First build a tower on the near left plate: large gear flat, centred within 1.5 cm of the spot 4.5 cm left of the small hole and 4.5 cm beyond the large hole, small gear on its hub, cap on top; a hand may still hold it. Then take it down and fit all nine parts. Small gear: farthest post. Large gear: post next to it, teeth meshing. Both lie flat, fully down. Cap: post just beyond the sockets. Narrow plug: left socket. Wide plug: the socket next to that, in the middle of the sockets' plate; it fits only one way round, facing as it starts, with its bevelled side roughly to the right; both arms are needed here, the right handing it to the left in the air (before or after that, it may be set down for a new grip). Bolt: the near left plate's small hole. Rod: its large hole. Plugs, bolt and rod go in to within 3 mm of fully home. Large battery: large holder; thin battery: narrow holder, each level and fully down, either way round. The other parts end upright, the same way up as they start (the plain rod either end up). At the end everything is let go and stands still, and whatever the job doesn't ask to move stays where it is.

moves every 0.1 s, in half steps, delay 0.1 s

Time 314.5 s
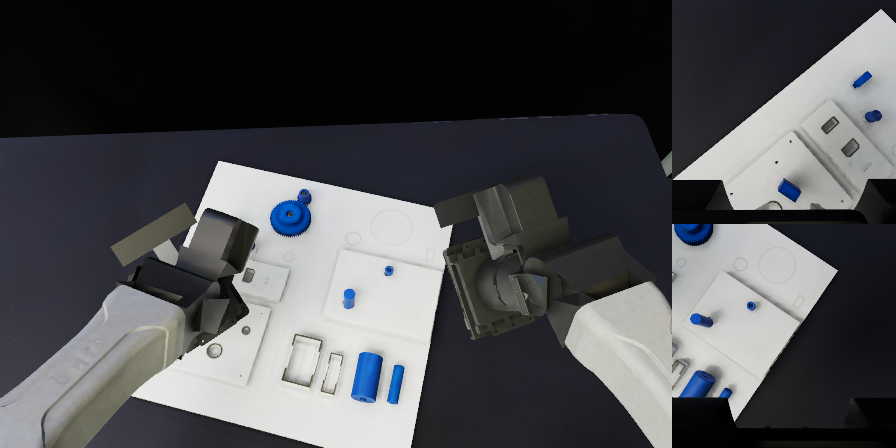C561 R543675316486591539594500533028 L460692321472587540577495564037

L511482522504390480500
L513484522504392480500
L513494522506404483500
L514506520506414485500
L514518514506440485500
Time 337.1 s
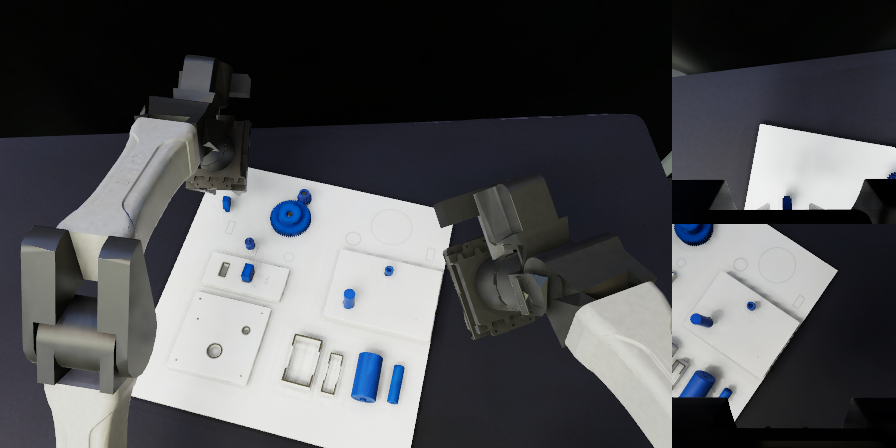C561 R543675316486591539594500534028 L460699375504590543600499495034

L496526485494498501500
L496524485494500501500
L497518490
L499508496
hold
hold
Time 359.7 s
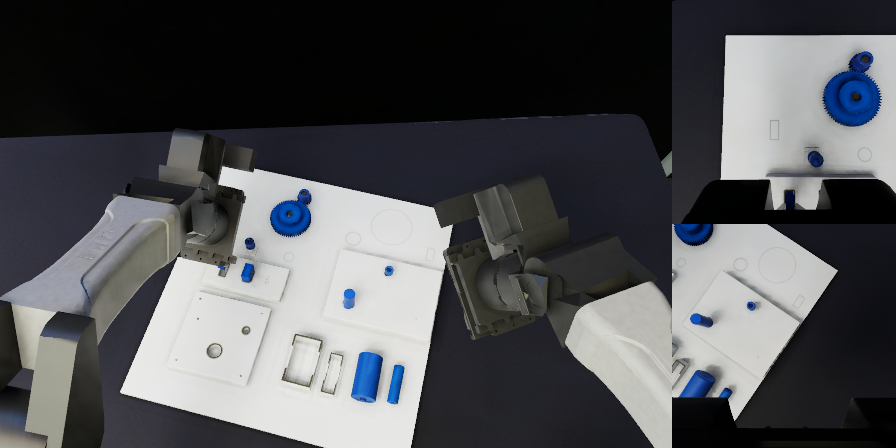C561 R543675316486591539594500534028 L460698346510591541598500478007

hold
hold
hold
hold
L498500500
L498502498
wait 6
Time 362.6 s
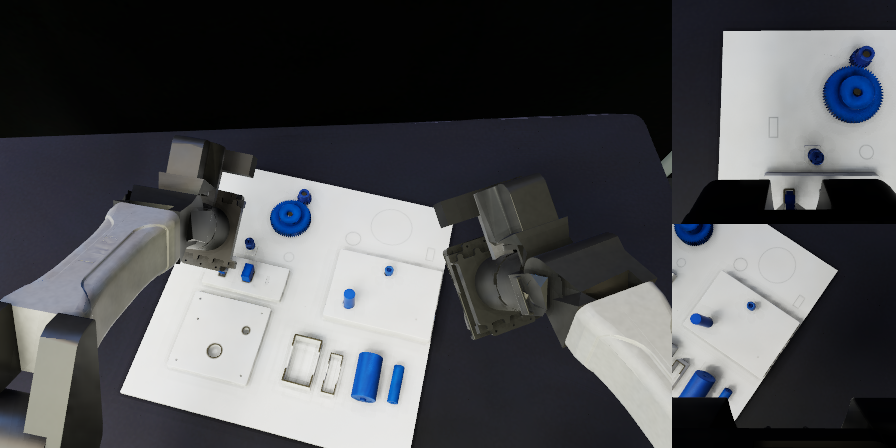C561 R543675316486591539594500534028 L460699345510590542597500477007

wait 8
L500506500
L498512498496500499494
L499514496
L499514494
L499514494
L499514494
L499514494
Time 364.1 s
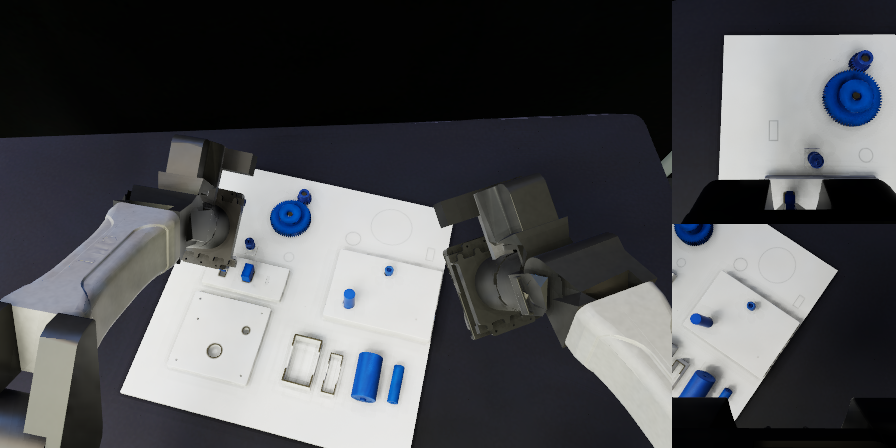C561 R543675316486591539594500534028 L461699346510590543597499477007

L499512496
L498512498
L498510498
L500510498
L500510500
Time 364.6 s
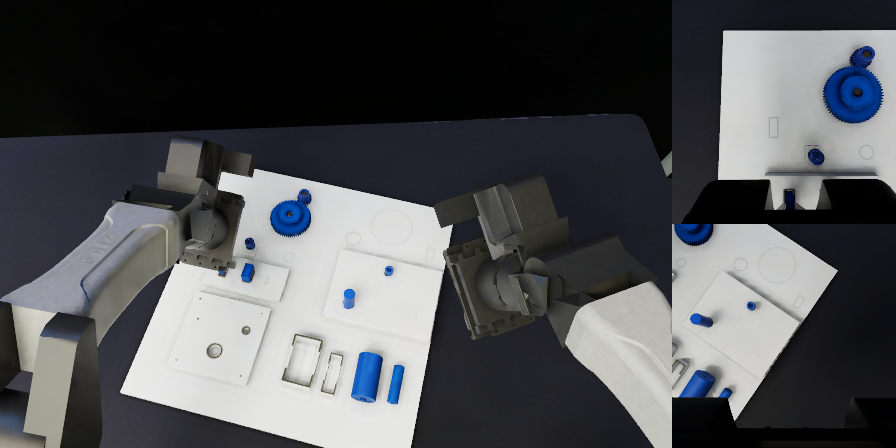C561 R543675316486591539594500534028 L460700345510590542597499478007

L500506500
L500506500
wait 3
L500502502
L500506502
L500510502498500500494
L500512502
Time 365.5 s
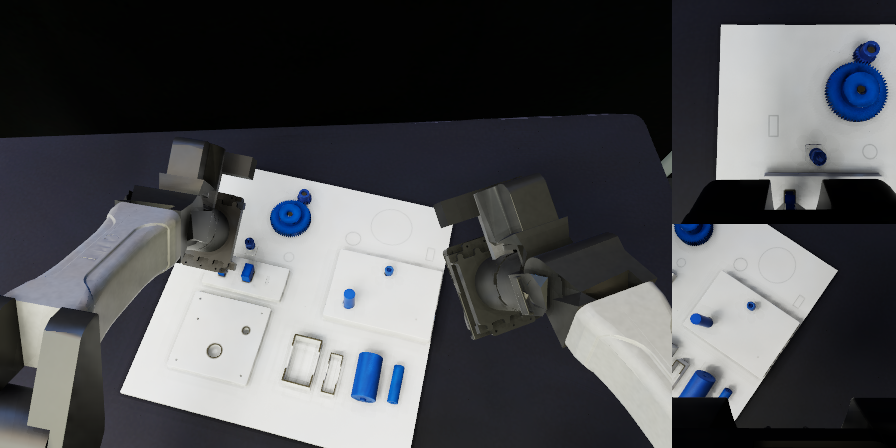C561 R543675316486591539594500534028 L460701345510591540597499478007

L500508502
L500504502
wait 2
R488508513500498500505 L500500502500500500518
R474516527500496498505 L500498502500500500518
R449534556498490498500 L502478512506500499516
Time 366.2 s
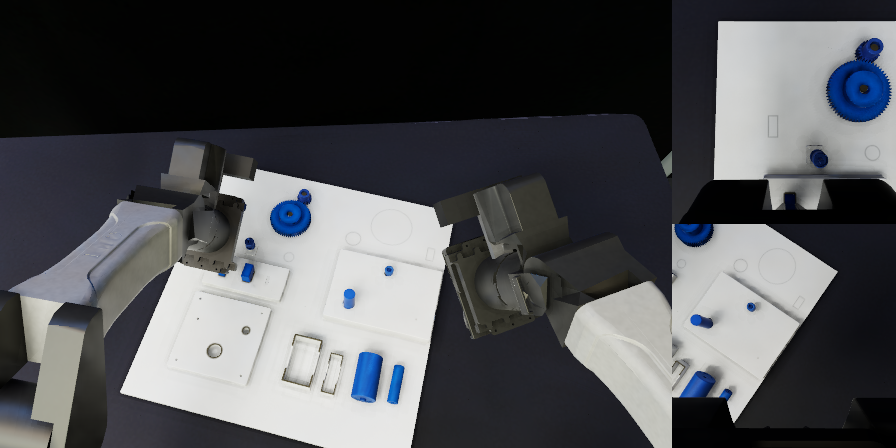C561 R543675317486591539594500534029 L460702345510591540597499478008

R424544577496486498500 L503458523512500498500
R407546595498486500500 L503438523512500498500
R403546601500486500500 L502424512510500499500
R417546586500488500500 L497402508510498499500
R431548570500490500500 L491382509512496500500
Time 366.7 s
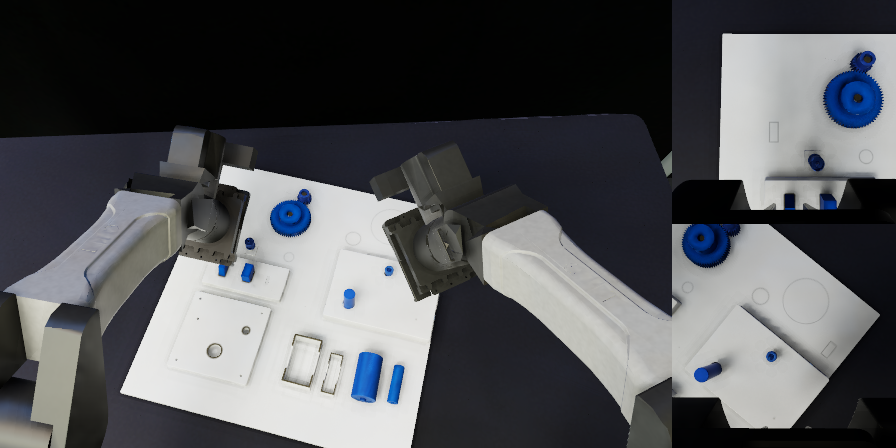C561 R528687334484592535591500542032 L461698346510592539597498478024

R457542541500494500500 L476366513516492498500
R471534525 L464364514518488498500
R480518512 L429382507514478500500
R485508506 L401402502510468499500
R488506500 L369436500508458501500
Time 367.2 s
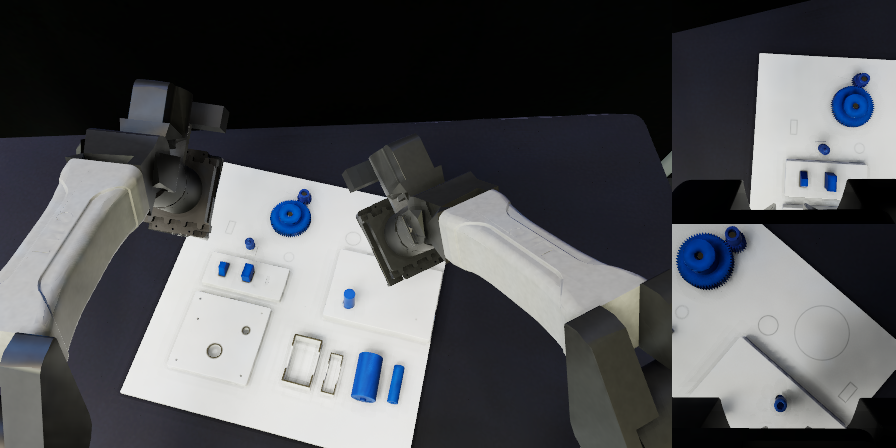C561 R522694341483592534590500544032 L453680347507592539599498485024

R488506500 L351462497506452501500
R488506500 L364478493504456502500
R488506500 L382484493504462502500
R490506503 L420488496503472504500
R494502503 L446494497501480504500
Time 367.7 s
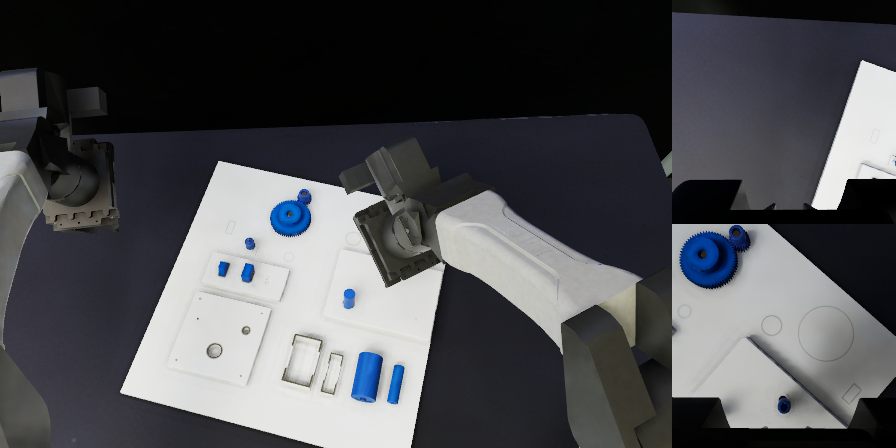C561 R521695340483593534589500545032 L425677347497592540599497514024

R495498505 L472496500501488504500
R495494505 L484496500501492504500
R495494505 L490496501501494504500
R498496504 L492494501
L492494501
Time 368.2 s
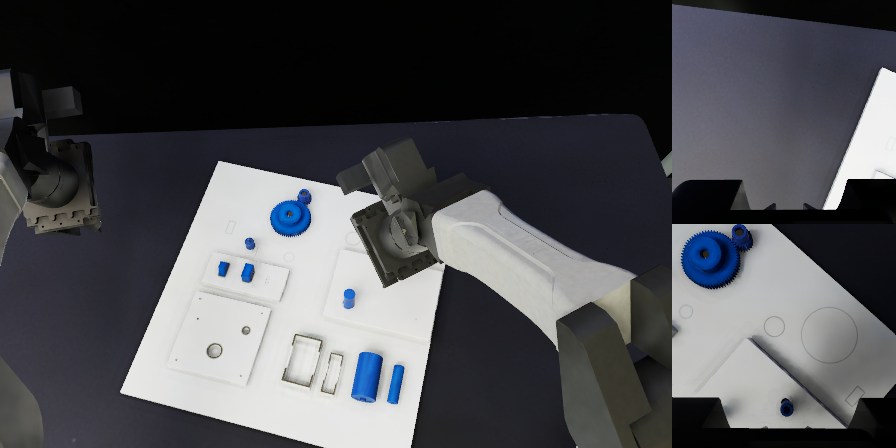C561 R520695341483593534589500546032 L421677346495592540598497519024

L492494501
L492494501
L494496501
L496496501
L498496502
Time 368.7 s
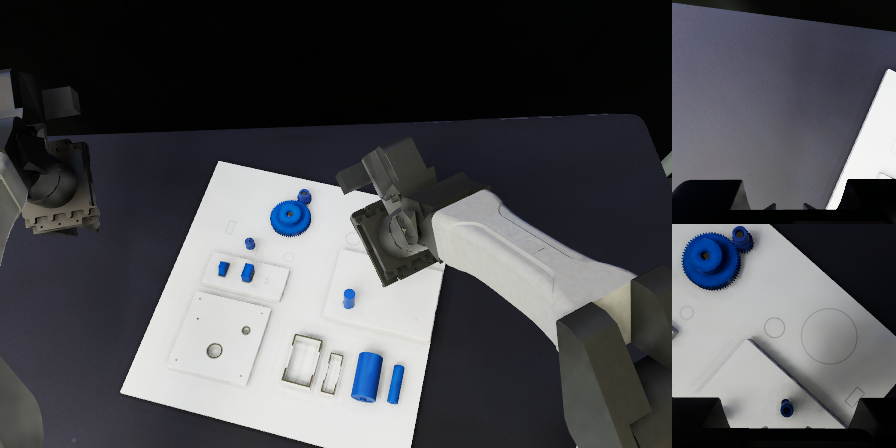C561 R520695341483592534589500546032 L420677346492592539598499521024

L500496500
L500496500
L500496500
hold
L502496500
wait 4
R497510510502500500500
R494520519504500502500
R494526517504502502500
R499530510502502500500
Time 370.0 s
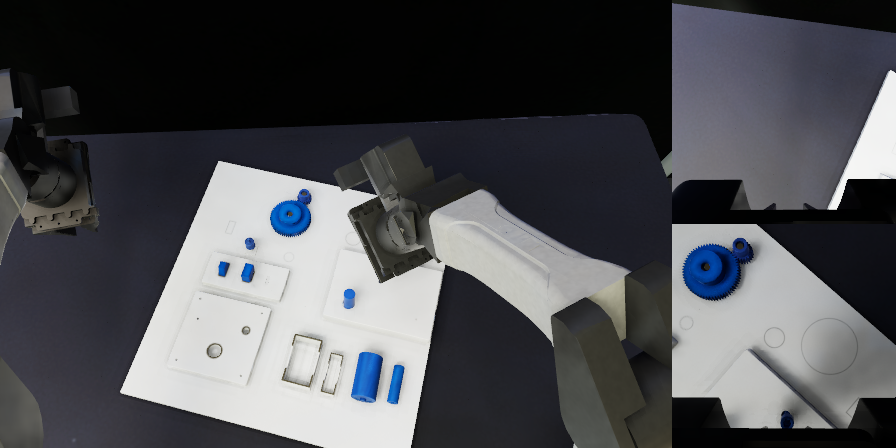C561 R519696343481591536589500546032 L419677346492592539598499522024

R504522501
R509520489
R512518485494500497500
R512518485494500497500
R512518485494500497500
R512518485494500497500
R512518485494500497500
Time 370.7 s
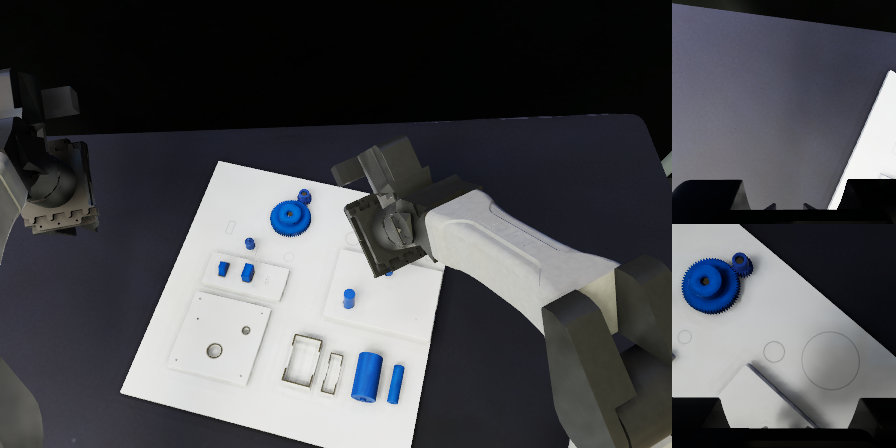C561 R518697346480590539589500545032 L419677346492592539598499522024

R510516487
R505510491
R503506494
hold
hold
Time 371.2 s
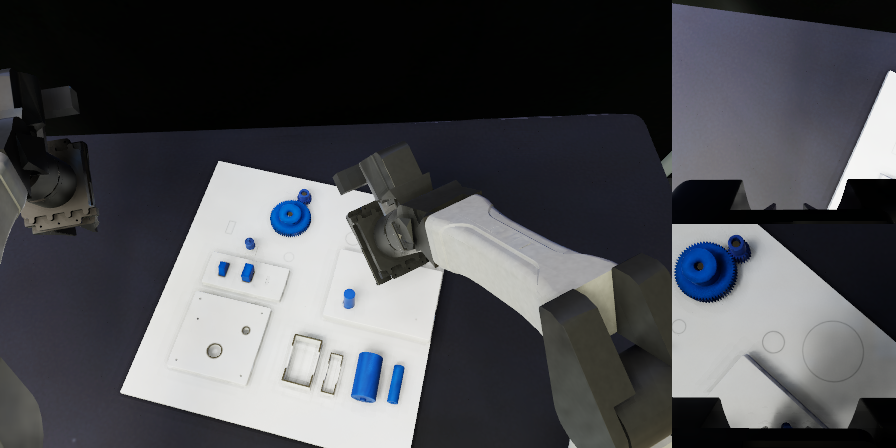C561 R519700344481591537589500545032 L419677346492592539598499522024

hold
hold
hold
R500498500500500500467
R500498500500500500467
R500498502500500500482
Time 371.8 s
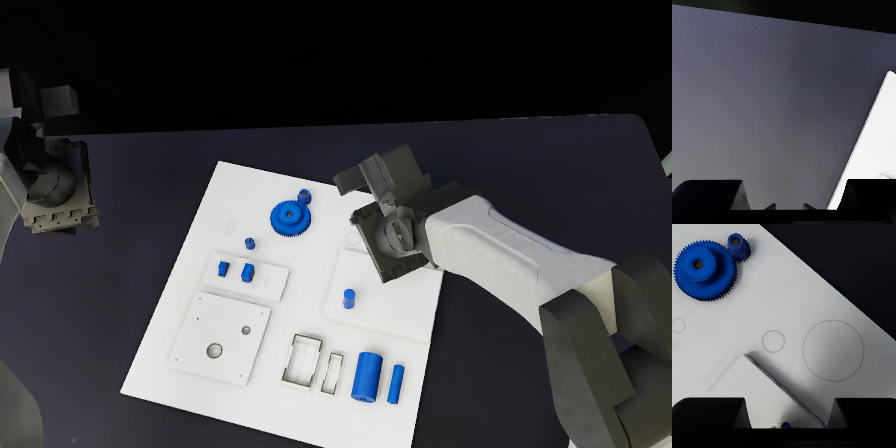C561 R519700344481591537589500545014 L419676346492591540598499522024

R500498502500500500491
R500498502500500500491
R500498502500500500491
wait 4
R495480511506500503491
R489462521511500505491
R489440521511500505491
R490418519511500505491
R476392513511496505491
R465374508513492508491
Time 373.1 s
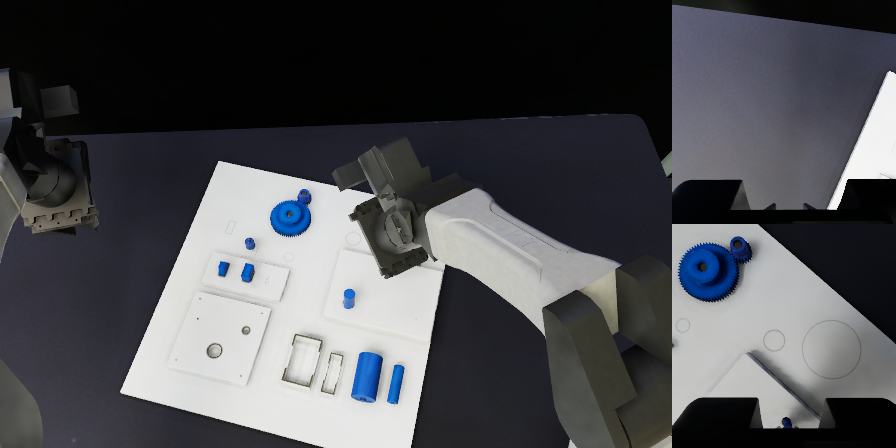C561 R519696343482592535589500545010 L419676346492591540598499522024

R417396489515480510491
R371426468517468510491
R342464440509458507491
R338488429504456502491
R339506435502460502491
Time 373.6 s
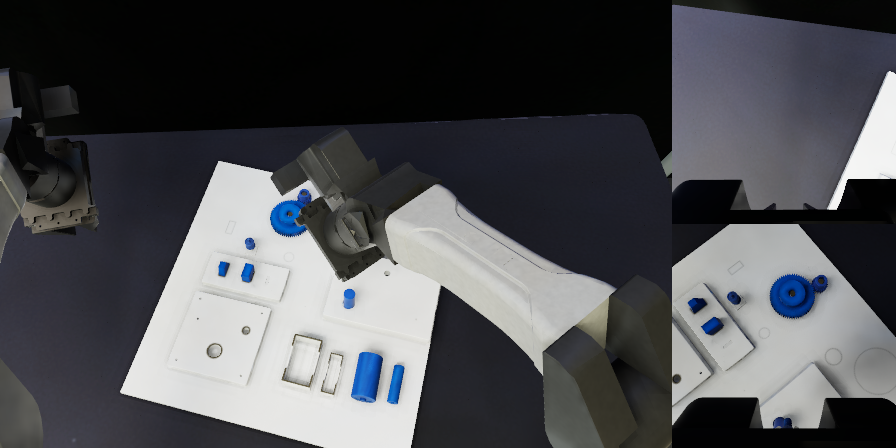C561 R499685336473590534578500562010 L419676346492591540598499522024

R343518434500460500491
R368524443500468500491
R389526456502474502491
R430526477501484504491
R458526495503492506491
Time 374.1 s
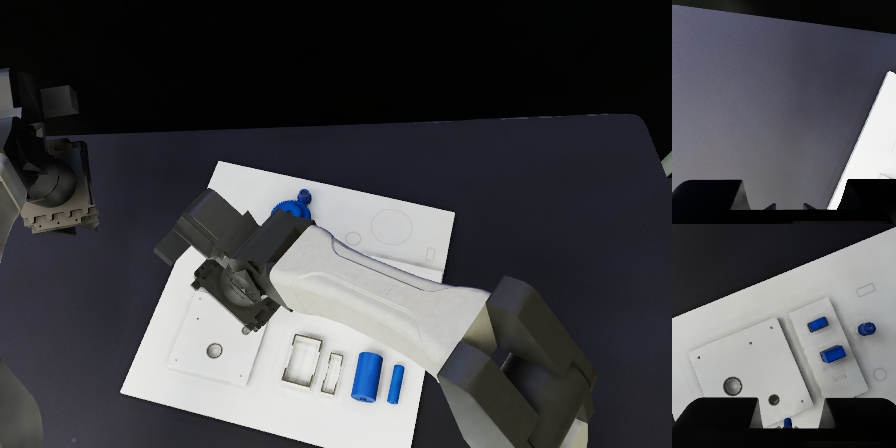C561 R474692324468592524561500580010 L419676346492591540598499522024

R476512501503496506491
R488502500
R495504495
R495504495
R495504495
R495504495
R497504496
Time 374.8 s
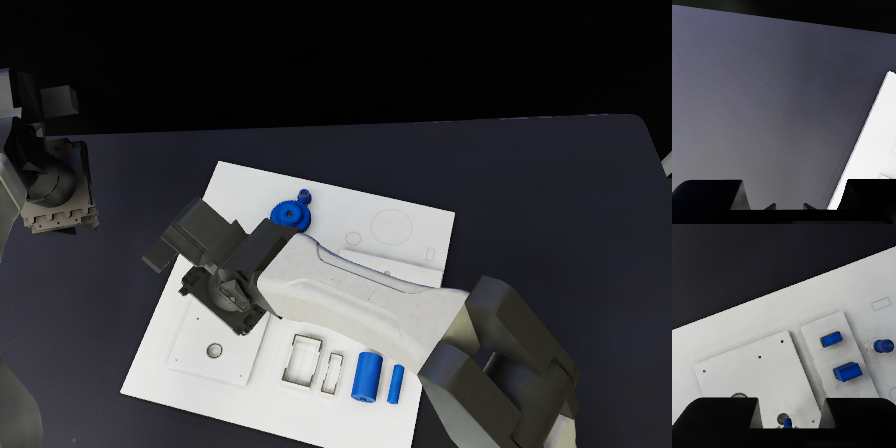C561 R469695324465590525559500581010 L419676346492591540598499522024

R497504494
R499504494
R499504494
R501504494
R501504496
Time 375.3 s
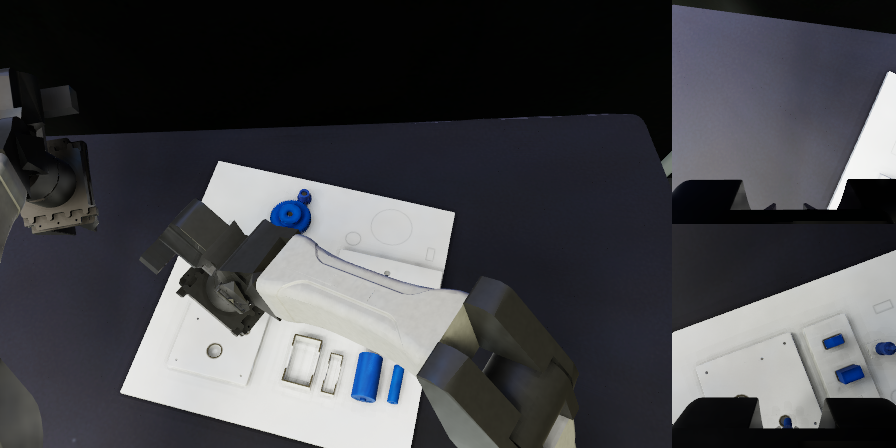C561 R468695323465590525558500581010 L419676346492591540598499522024

R502504498
R500502498
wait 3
R500504498498500498491
R501512496
R501510496
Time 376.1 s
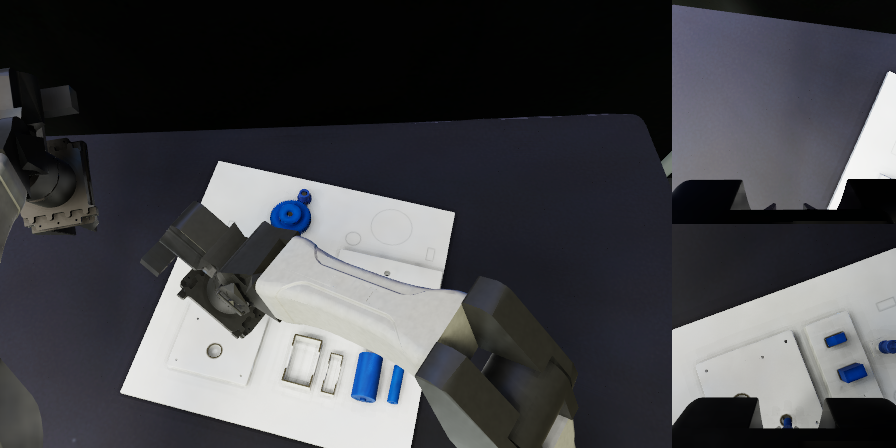C561 R469695323465590525558500582010 L419676346492591540598499522024

R500504498
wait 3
R502506500498500498491
R504514501
R504512501
R502506500
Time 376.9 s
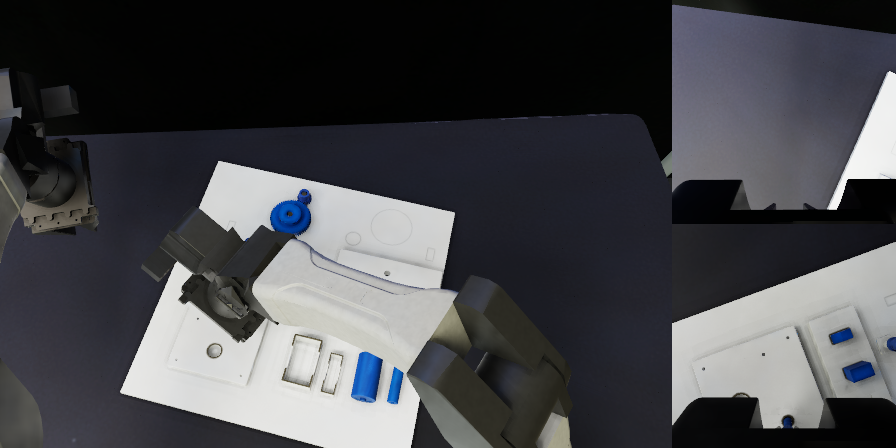C561 R469698322467591523558500582010 L419676346492591540598499522024

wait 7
R500508502
R500512502
R500512502
R502506502
hold
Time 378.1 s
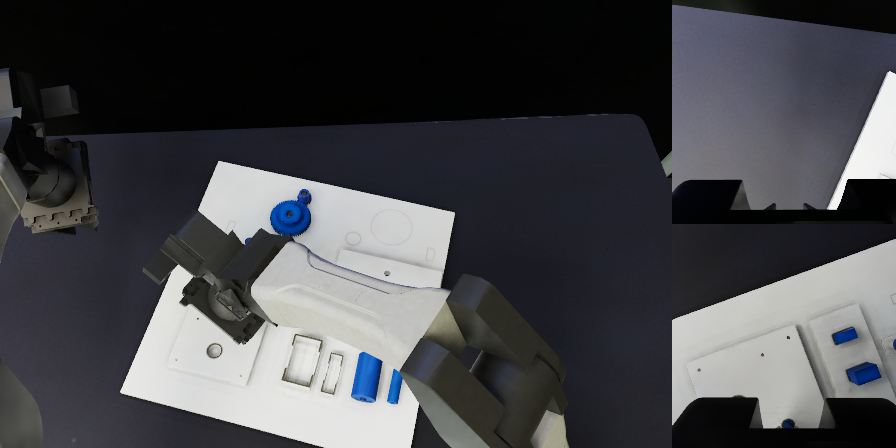C561 R469700322467592523557500582010 L419676346492591540598499522024

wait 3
R500498500500500500517
R500496500500500500517
R491476505503500504516
R484456512507500511500
R484438512507500509500
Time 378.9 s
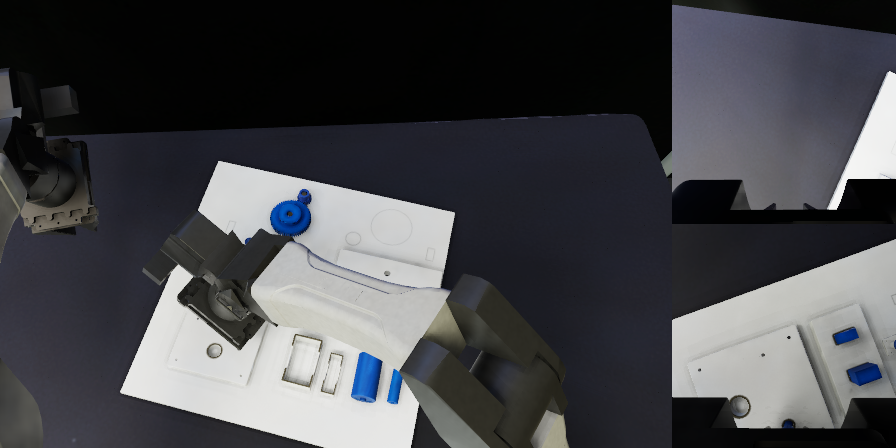C561 R469700322467592523557500582027 L419676346492591540598499522024

R484420512507500509500
R490392515509502511500
R491368521512504514500
R525366523512510514508
R551368531514518516508
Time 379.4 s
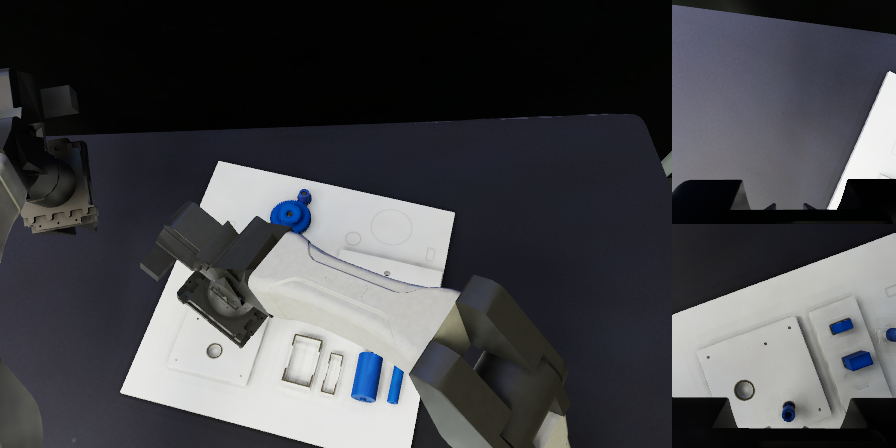C561 R471694321470593520557500582029 L419676346492591540598499522024

R596398538512528514505
R637438535509536507500
R655476530504538501500
R652490527502536500500
R616504523506530503500
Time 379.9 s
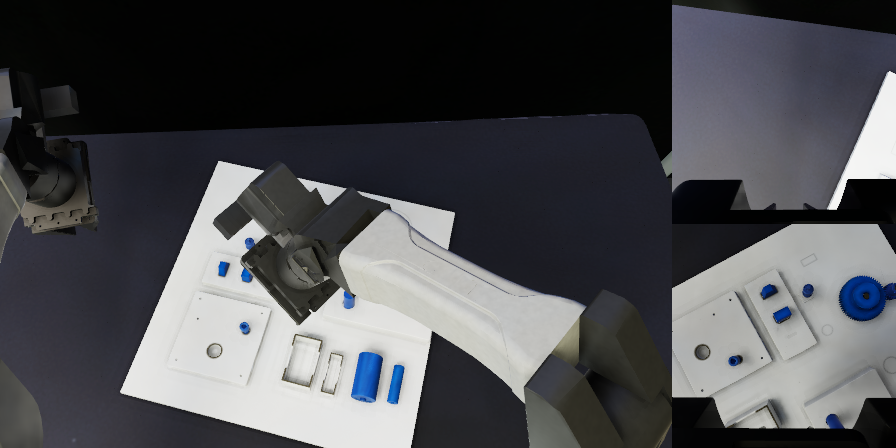C561 R493685326472592527571501571036 L419676346492591540598499522024

R582514520508522503500
R543516509508512503500
R524514505506506501500
R511494507508504503500
R507480511508502503500
